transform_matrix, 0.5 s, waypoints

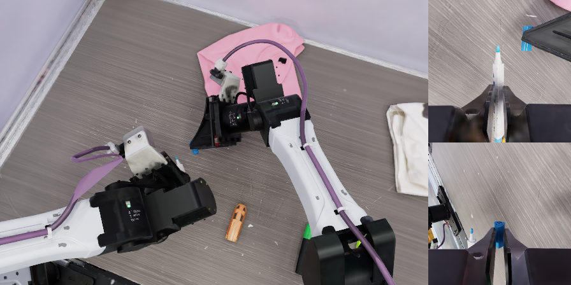R 362 105 81, -17 80 -58, 47 -45 -76, 10. L 276 104 97, 68 21 -70, 61 -69 39, 11. Camera 148 -16 740, 32 12 -94, 34 -94 -1
right matrix: 0.865 0.471 -0.171 0.362 0.403 -0.452 0.796 0.105 0.297 -0.758 -0.581 0.081; gripper: 0.010
left matrix: 0.398 0.615 0.681 0.276 0.696 -0.686 0.212 0.104 0.598 0.390 -0.701 0.097; gripper: 0.011

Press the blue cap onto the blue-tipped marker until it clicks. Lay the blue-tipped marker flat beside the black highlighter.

right matrix: 0.880 0.375 -0.292 0.333 0.418 -0.320 0.850 0.150 0.226 -0.870 -0.439 0.100; gripper: 0.000
left matrix: 0.316 0.609 0.728 0.239 0.747 -0.633 0.205 0.113 0.585 0.479 -0.654 0.102; gripper: 0.000
